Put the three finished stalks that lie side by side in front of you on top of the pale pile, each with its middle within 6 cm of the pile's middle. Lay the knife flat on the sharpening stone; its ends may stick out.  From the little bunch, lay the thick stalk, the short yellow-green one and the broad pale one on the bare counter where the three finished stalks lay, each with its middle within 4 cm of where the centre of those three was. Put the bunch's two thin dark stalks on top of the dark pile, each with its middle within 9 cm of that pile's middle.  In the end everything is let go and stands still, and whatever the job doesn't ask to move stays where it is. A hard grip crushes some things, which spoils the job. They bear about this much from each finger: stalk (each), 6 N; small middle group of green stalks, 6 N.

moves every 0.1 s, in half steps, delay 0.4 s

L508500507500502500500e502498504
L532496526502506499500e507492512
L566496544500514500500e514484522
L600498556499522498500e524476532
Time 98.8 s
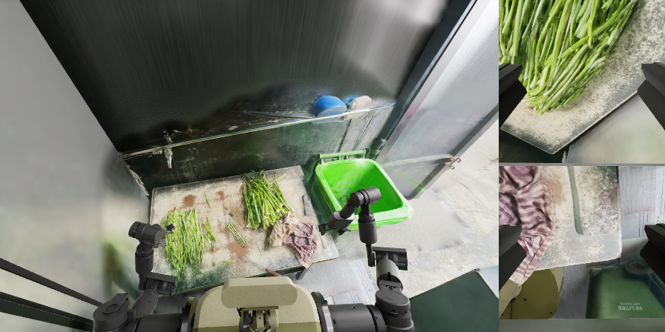C550 R609782374498600501600502503079e637745332 L401781366497596528431519430079e402760312

L628500561497526499500e531470538
L648506557496526500500e537462544
L663512547493528499500e542456545
L666520532491524500500e545450546
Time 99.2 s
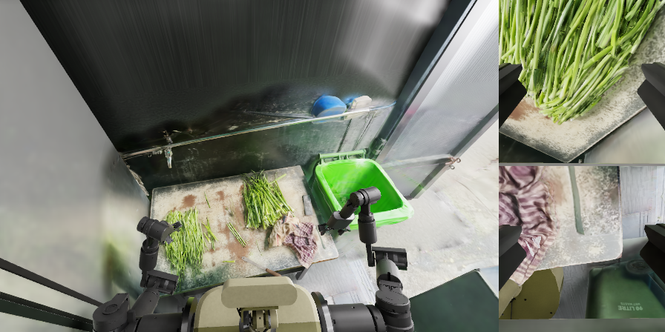C550 R610782374498600501600502503079e637745332 L414782372501597526424518437079e405757315

L665530516489520501500e549444544
L651536503486514503500e554442542
L628540498488506507500e556438536
L604544495490498507500e554440530
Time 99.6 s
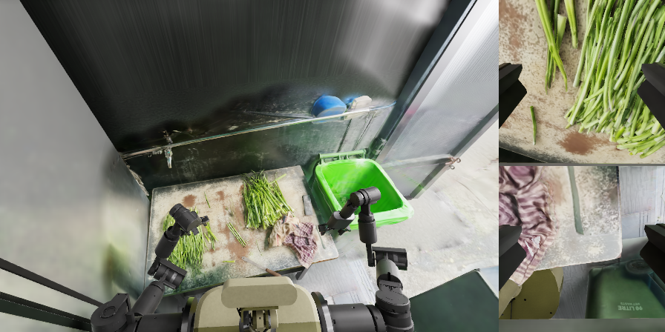C550 R610782374498600501600502503079e637745332 L448786381505598519413514452079e414748324

L580542501493492508500e552442525
L558534507495486507500e551442518
L542528516499482507500e546448514
L528520523503482505500e539454509
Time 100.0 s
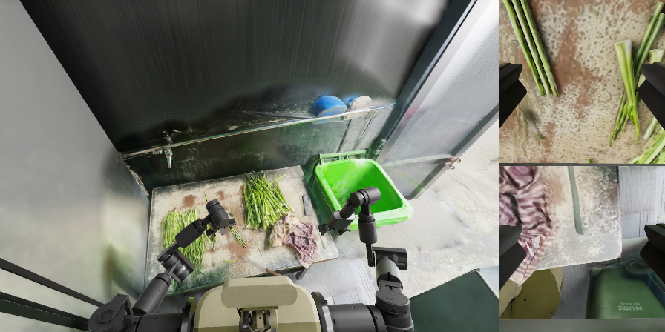C550 R610782374498600501600502503079e637745332 L476796380502600508411505455079e425737331

L518512525505484504500e532464505
L510506524504486503500e524472503
L505500518503492501500e514482501
L501496511e504494500
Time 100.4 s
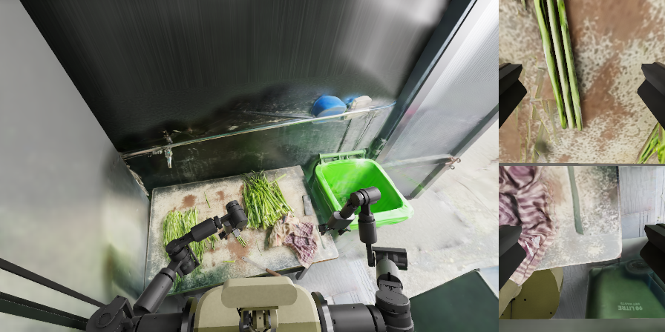C550 R610782374498600501600502503079e637745332 L486803382496600505417499445079e434727335

L501496506
L501496506
L501496506
L501496506
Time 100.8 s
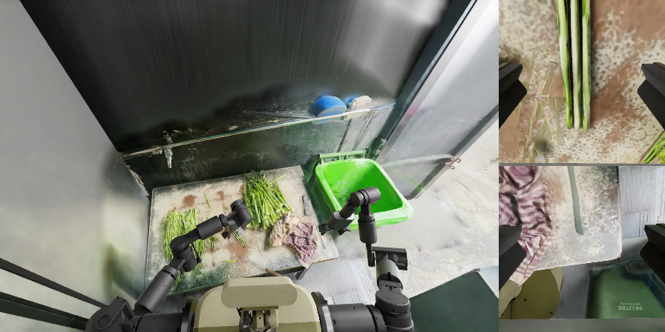C550 R610782374498600501600502503079e637745332 L487805384494600506421498439079e438723335

L500498504
hold
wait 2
L500502500500500500463
L502506499500500500463
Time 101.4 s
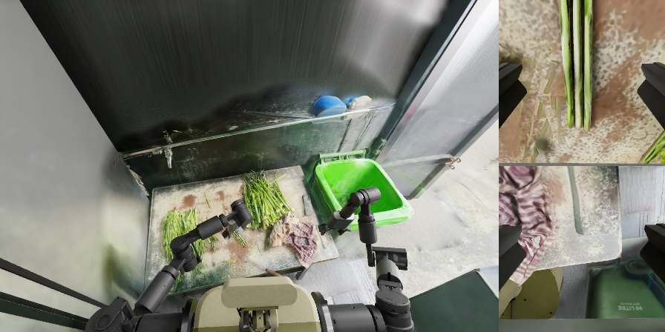C550 R610782374498600501600502503079e637745332 L487804385494600506421499439079e439722335

L502508499500500500471
L502508499500500500490
L502508499500500500506e494488506
L500506500e493484508
L500504500
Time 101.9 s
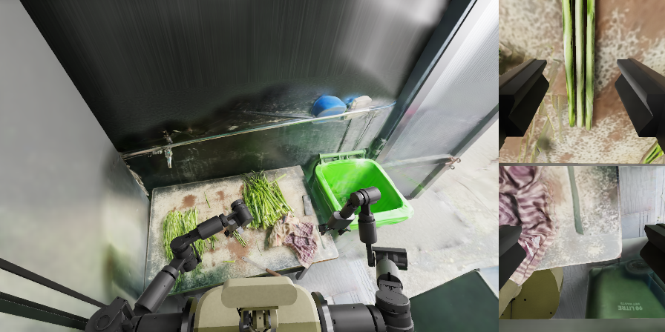C550 R610782374498600501600502503079e637745332 L488805385494600507421499439035e439722335

L501504502
L502506499
L502506499
L500506500
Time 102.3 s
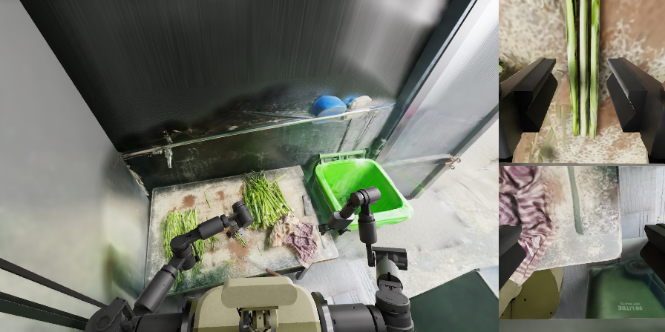C550 R610782374498600501600502503079e637745332 L489806385494600507420499440039e439721336

L500506500e495486507
L500504500e495484507
L500504500
L500504500
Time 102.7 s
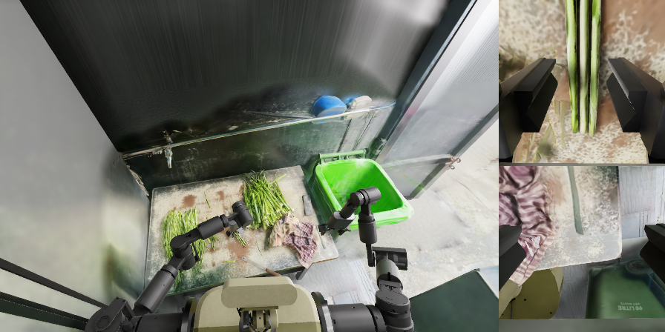C550 R610782374498600501600502503079e637745332 L488807385494600507421500439039e439721336

L502506499
L502504499
hold
Le497490504
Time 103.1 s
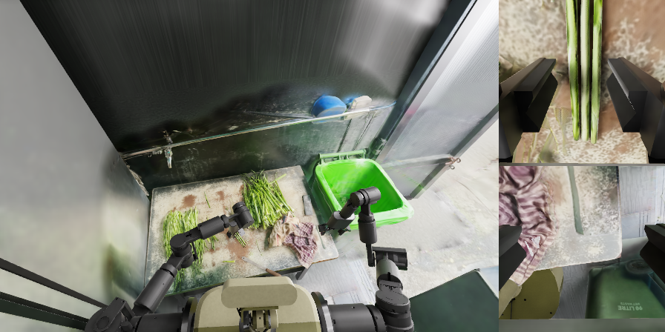C550 R610782374498600501600502503079e637745332 L489808385494600507420499440039e439719336

Le497490504
hold
hold
hold
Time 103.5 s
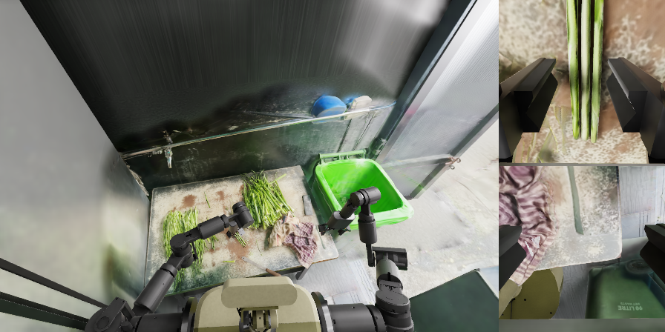C550 R610782374498600501600502503079e637745332 L489809384494600507420499440039e439719336

hold
hold
hold
hold
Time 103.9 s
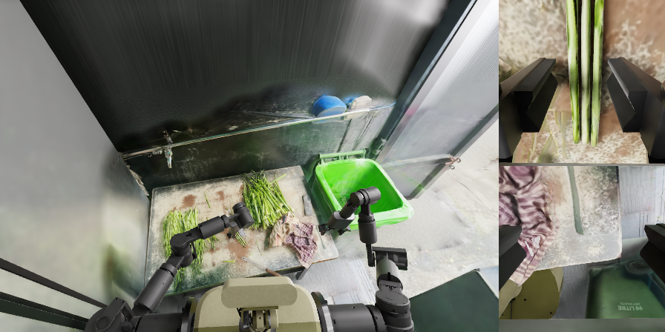C550 R610782374498600501600502503079e637745332 L489809384494600507420499440039e439719336

L497500499
L496500497
L497500499500500500481
L497500499500500500481
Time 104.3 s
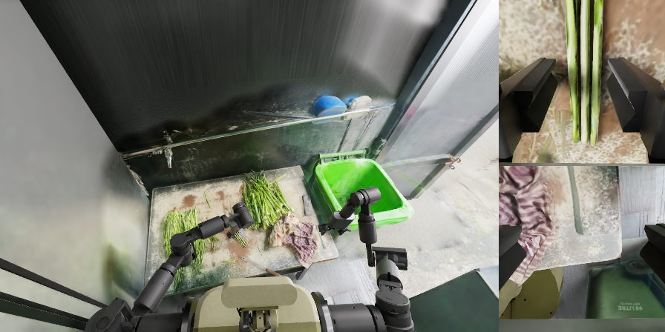C550 R610782374498600501600502503079e637745332 L489809385494600507420499440039e438719336

L498500501500500500486
hold
hold
hold
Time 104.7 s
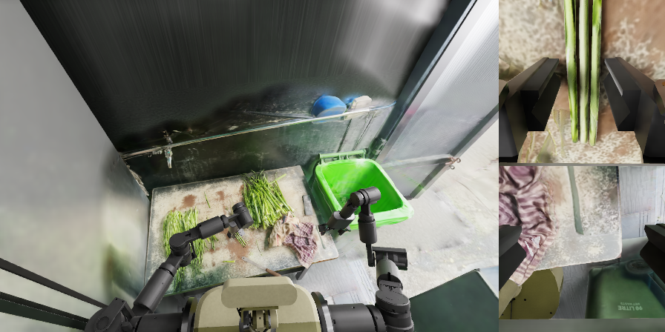C550 R610782374498600501600502503079e637745332 L489808384494600507420499439018e438719337

L499488498
L500476500
L500472500
L500472500
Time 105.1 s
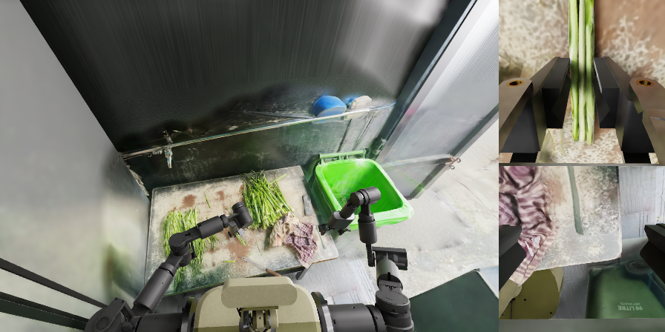C550 R610782374498600501600502503079e637745332 L489808385494600507421500439018e437718337

L500472500e494470510
L501472502e494468510
L499470503
L498472501
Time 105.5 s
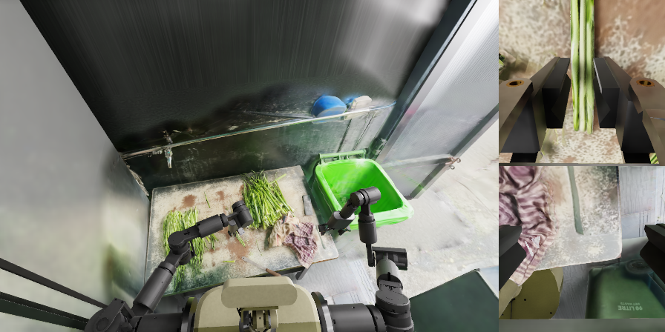C550 R610782374498600501600502503079e637745332 L489803384494600507420499440018e437715338

L500480500
L500492500
hold
hold
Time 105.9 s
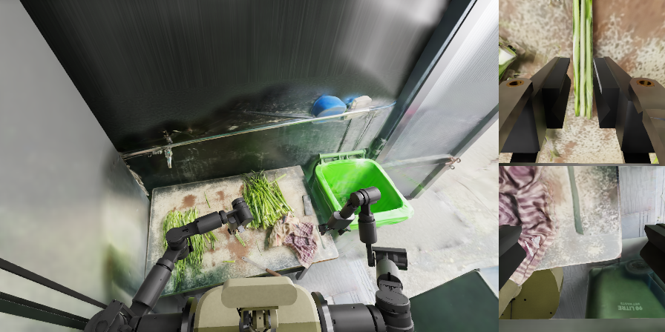C550 R610782374498600501600502503079e637745332 L489797385494600507420499440018e436711339

hold
L500510500500500500509
L500520500500500500509
L501522502500500500507
L500520500
L500518500
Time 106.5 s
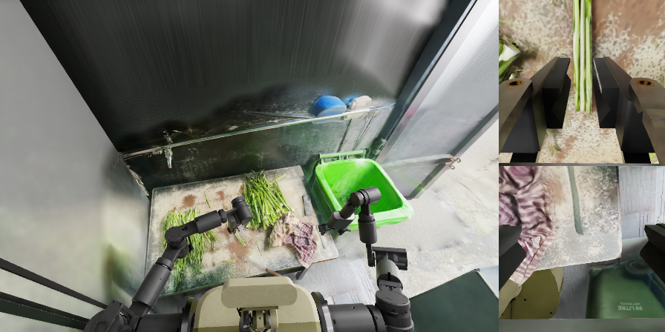C550 R610782374498600501600502503079e637745332 L489796385494600507420500440019e436711339

L498516501
L500512500e499492503
L500510500500500500510e499490503
L501508502500500500510
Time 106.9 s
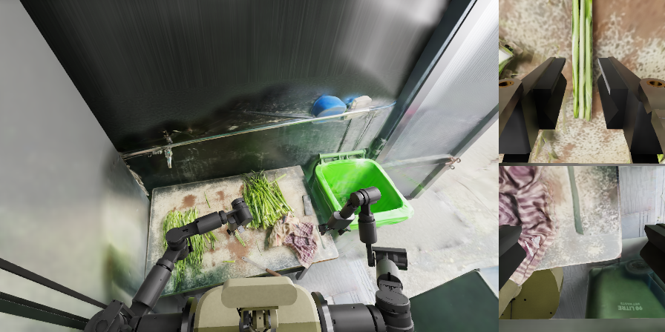C550 R610782374498600501600502503079e637745332 L488801385494600507421499439024e436712339

L500510500500500500507
L500510500
L500510500
L500510500
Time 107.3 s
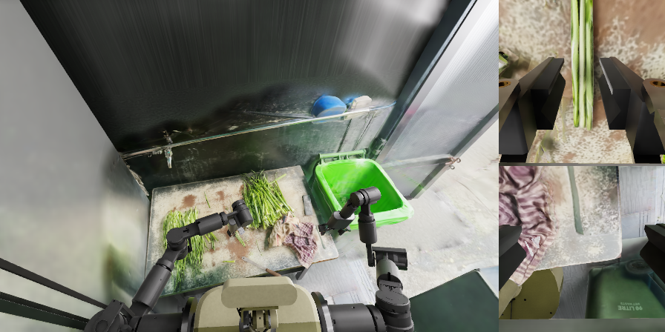C550 R610782374498600501600502503079e637745332 L489803385494600507421499439031e436712339

L500508500
L500506500
L500506500
L500506500e499490503
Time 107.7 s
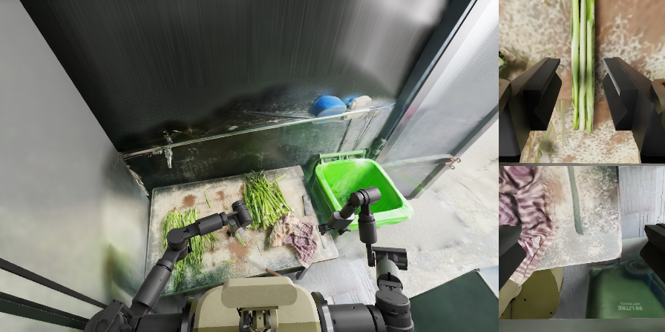C550 R610782374498600501600502503079e637745332 L489805385494600507421499439032e436713339

L500504500e499488503
L498504501
L500504500
L500504500
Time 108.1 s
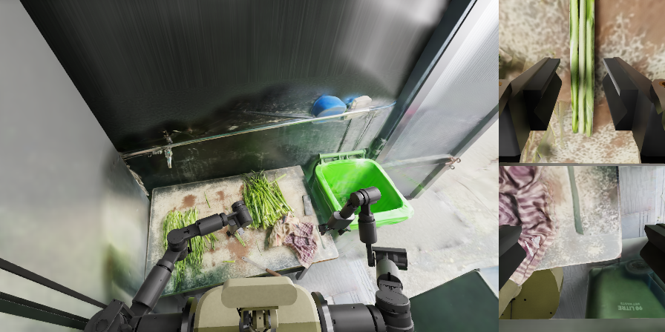C550 R610782374498600501600502503079e637745332 L488807385494600507420499439032e436713339

L500504500
L500506500
L500506500
L500504500
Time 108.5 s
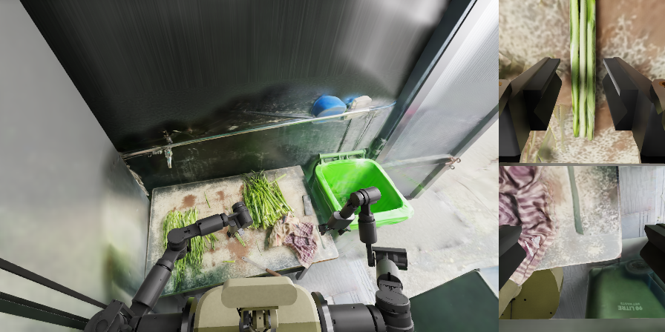C550 R610782374498600501600502503079e637745332 L489807385494600507420500440032e437712339

L500504500
hold
Le501490502
Le501490502
hold
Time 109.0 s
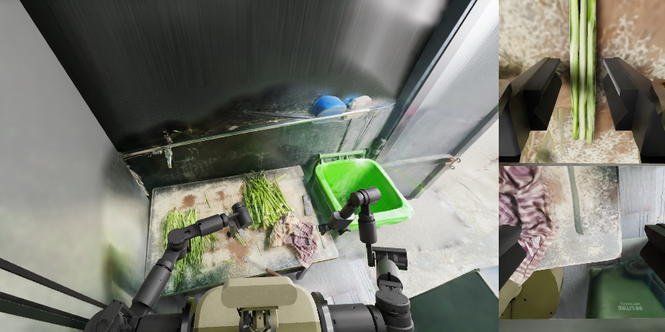C550 R610782374498600501600502503079e637745332 L489808385494600507421500439032e437713339

hold
hold
hold
hold
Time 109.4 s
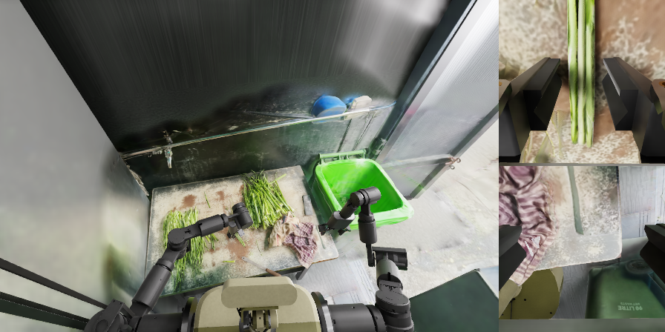C550 R610782374498600501600502503079e637745332 L489809385494600507420499439032e437712339

hold
hold
L497502504
L496502505
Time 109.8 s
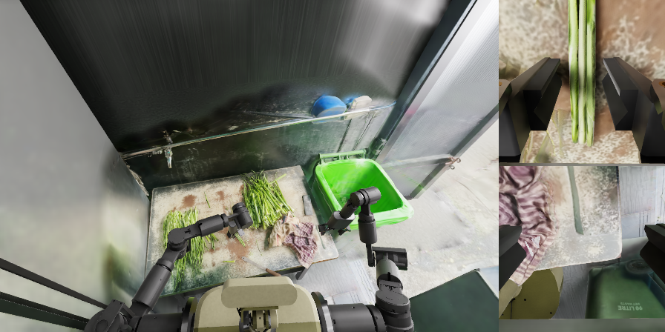C550 R610782374498600501600502503079e637745332 L489809385494600507420499439032e437712339

L496502502500500500487
L498502501500500500487
L500500500500500500490
hold
hold
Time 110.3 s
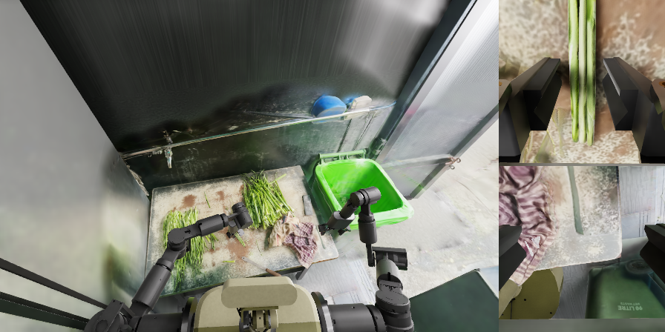C550 R610782374498600501600502503079e637745332 L488809385494600507420499439029e437712339

hold
L500488500
L500476500
L501472502
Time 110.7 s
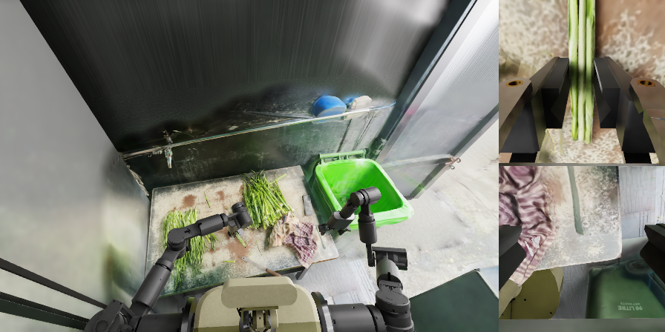C550 R610782374498600501600502503079e637745332 L488809385494600507420500439018e437712339

L500472500
L500470500
L498472501
L500472500
L500472500
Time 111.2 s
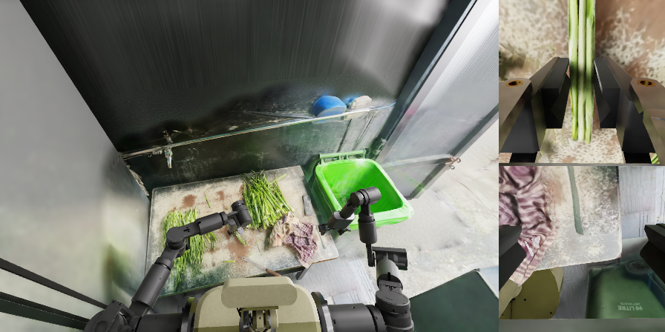C550 R610782374498600501600502503079e637745332 L488804385494600507420499440018e436709340

L500478500
L499490503e499484503
L500498500e501488502
hold
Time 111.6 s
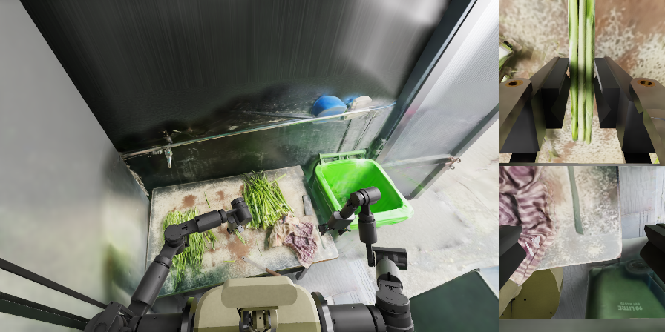C550 R610782374498600501600502503079e637745332 L488798385494600507420499440018e435706340

hold
hold
L499500498500502500500e498502501
L498500496500506500500e494508501
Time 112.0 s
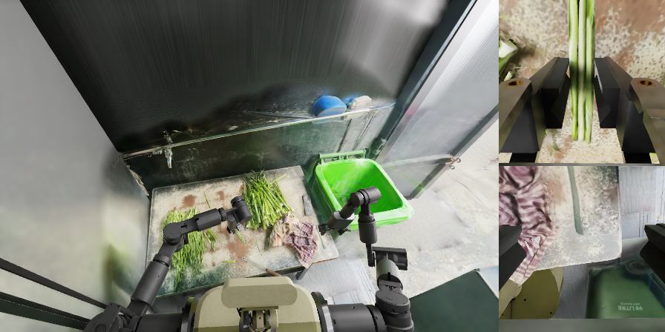C550 R610782374498600501600502503079e637745332 L488797385494600507420499440018e435704341

L497498490497512499500e489518501
L493494488497516499500e482528500
L488492490497518499500e477534499
L483490493499520498500e471542497
L475486500501520497500e466550496
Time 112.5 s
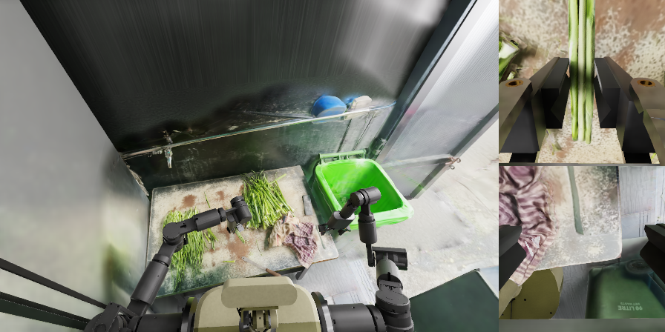C550 R610782374498600501600502503079e637745332 L488796385495600507418499443018e433706341

L463482506503518496500e462556493
L450480513504514495500e460560489
L434482521505510497500e462562484
L417484524505504497500e464564479
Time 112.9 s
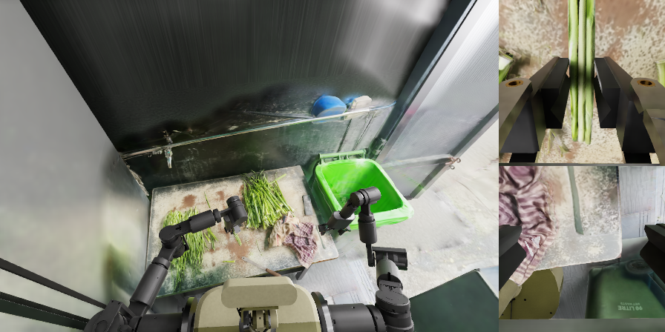C550 R610782374498600501600502503079e637745332 L484794383497600507410500456018e428714340

L399488522505496497500e462566475
L387494517504490500500e463562472
L375502508502488504500e467560468
L369506497499484503500e469556467
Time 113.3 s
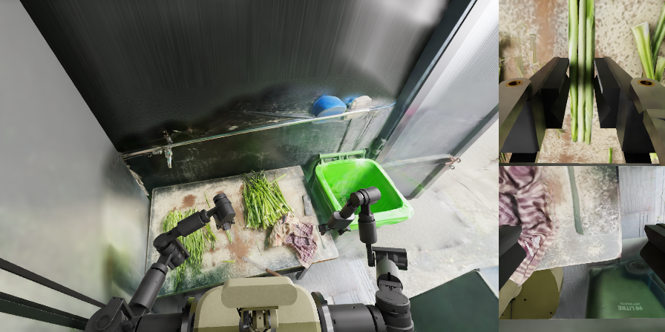C550 R610782374498600501600502503079e637745332 L471789387501599510407504465018e420727337

L367512485499480503500e470554464
L377516477497480504500e473548467
L388518469495480503500e479540468
L408516467495482503500e483532473
